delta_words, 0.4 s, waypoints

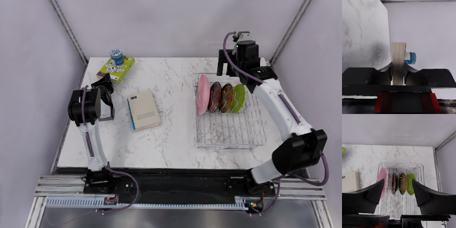R 239 638 600, -1 51 86, 100 1 1, 84. L -356 845 727, -34 8 94, -2 -100 7, 29. Camera 928, -1 86 51, 100 2 0

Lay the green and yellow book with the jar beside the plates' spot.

R right 0 L right 4 up 16 tipaway 5 tipleft 1 close 29
